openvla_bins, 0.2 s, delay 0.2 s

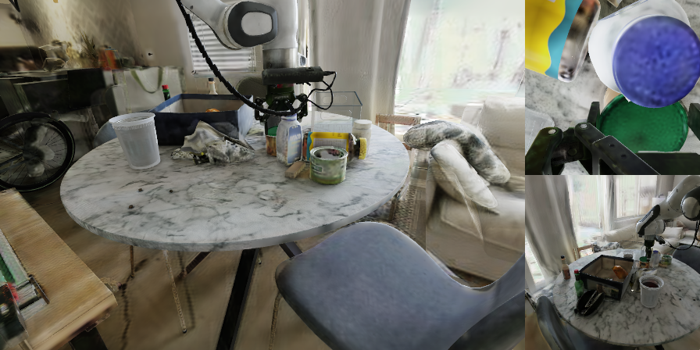R 54 -122 741, 6 89 44, -99 10 -8, 82. Camera 289, -5 -90 -44

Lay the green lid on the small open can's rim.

128 128 128 128 128 128 122
